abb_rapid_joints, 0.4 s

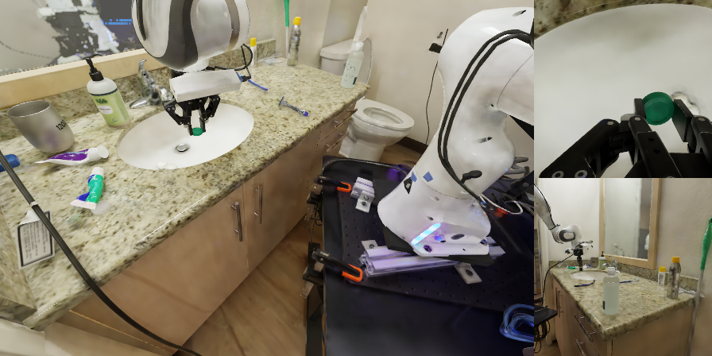R joints 28 21 -39 -129 21 150 20, 558 -122 42, 10 -6 -99, 73 69 3, 32. Camera 301 341 369, 9 -69 -71, -99 -17 4
MoveAbsJ [27.9,20.5,-38.7,-128.6,21.0,150.0,19.6], vmax, fine, tool0;
g_MoveTo 31.5;

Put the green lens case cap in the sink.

MoveAbsJ [18.4,34.3,-32.2,-116.2,27.0,148.2,13.3], vmax, fine, tool0;
g_MoveTo 0.0;
